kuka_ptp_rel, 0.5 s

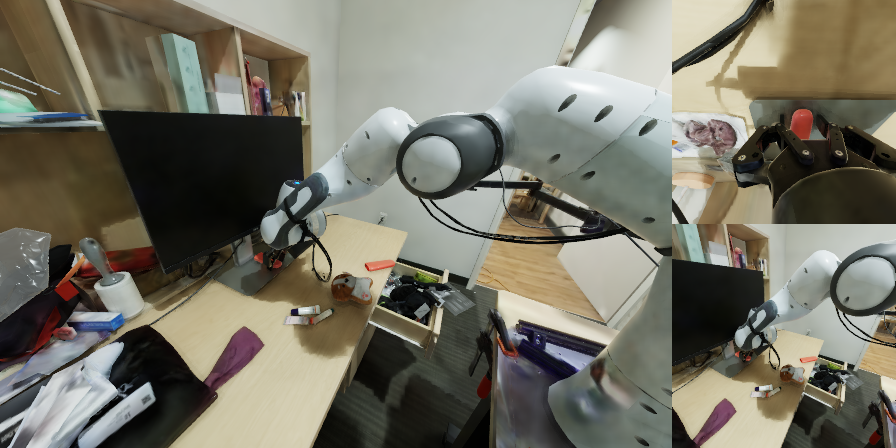R joints -1 66 -3 -71 14 157 -20, 810 -42 18, 33 4 -94, -13 99 0, 59. Camera 268 378 520, 49 -74 -45, -82 -57 4

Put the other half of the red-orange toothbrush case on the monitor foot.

PTP_REL {A1 -5.49, A2 -12.69, A3 4.71, A4 -17.83, A5 0.30, A6 4.64, A7 -10.43}
GRIP(65.6)
